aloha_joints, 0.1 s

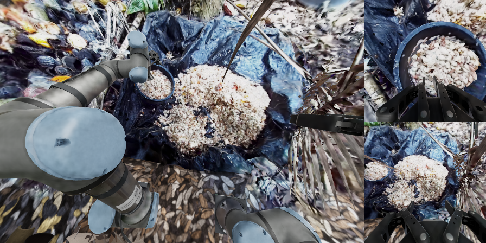R joints -72 -52 -111 -77 82 17, 370 -340 534, 50 1 -87, -2 -100 -3, 88. L joints -82 -121 -83 -49 105 50, 748 316 255, 24 29 -93, -60 -71 -37, 26. Camera 228 -40 803, 36 11 -93, 13 -99 -7
[-1.432, -2.109, -1.452, -0.862, 1.827, 0.869, 0.30, -1.264, -0.915, -1.942, -1.351, 1.436, 0.291, 1.00]

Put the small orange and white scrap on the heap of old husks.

[-1.435, -2.009, -1.475, -0.961, 1.835, 0.774, 0.30, -1.264, -0.915, -1.942, -1.351, 1.436, 0.291, 1.00]
